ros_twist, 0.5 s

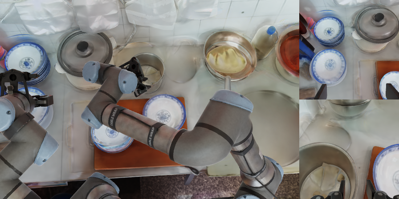R 540 4 132, 17 -61 -77, -97 -26 0, 36. L 371 369 438, 49 2 -87, 0 -100 -2, 88. Camera -90 31 1519, 37 -2 -93, -7 -100 0

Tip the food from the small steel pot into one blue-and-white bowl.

right_twist: {linear: {x: 0.005, y: -0.022, z: -0.040}, angular: {x: -0.01, y: -0.01, z: 0.00}}
right_gripper: {position: 0.000}
left_twist: {linear: {x: 0.000, y: 0.000, z: 0.000}, angular: {x: 0.00, y: 0.00, z: 0.00}}
left_gripper: {position: 0.088}
